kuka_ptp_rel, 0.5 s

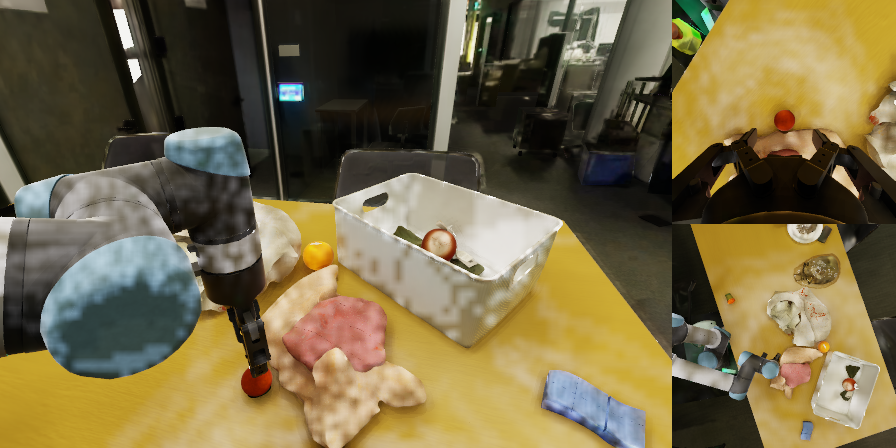R joints -213 -104 124 -110 -90 187, 380 -88 92, 0 0 -100, 64 76 0, 85. Camera 116 -335 470, 81 33 -48, 36 -93 -3

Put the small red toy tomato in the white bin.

PTP_REL {A1 -0.01, A2 1.05, A3 3.02, A4 -4.14, A5 -0.04, A6 0.05}
GRIP(67.6)
